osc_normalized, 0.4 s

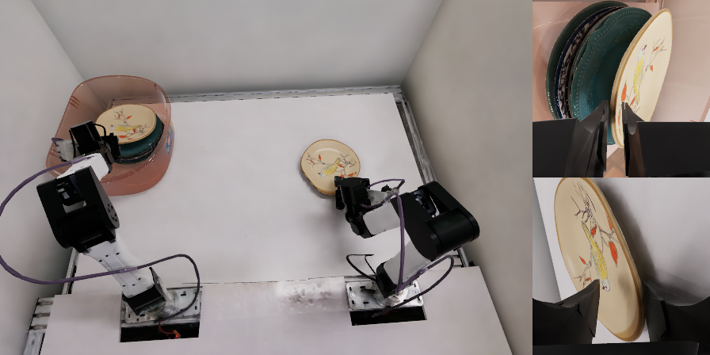R 334 -239 29, 79 -22 -57, -60 -10 -79, 42. L 485 481 109, 69 36 -63, 68 0 74, 11. Camera -133 32 940, 49 -3 -87, -6 -100 0

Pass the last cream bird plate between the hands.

[0.000, -0.004, 0.005, 0.008, -0.007, -0.001, 0.04, -0.007, -0.007, -0.012, 0.002, 0.017, 0.000, 0.78]
